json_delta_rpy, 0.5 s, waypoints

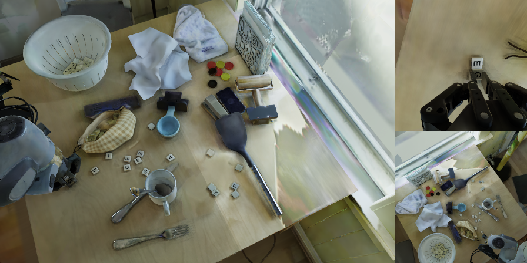R 371 221 14, 1 0 -100, 100 0 1, 17. Camera 393 -240 897, 35 29 -89, 65 -76 1

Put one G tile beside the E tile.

{"arm": {"position": {"x": -1.0, "y": 0.3, "z": -0.5}, "rotation": {"roll": 0.0, "pitch": 0.4, "yaw": -0.3}, "grip": 0.35}}
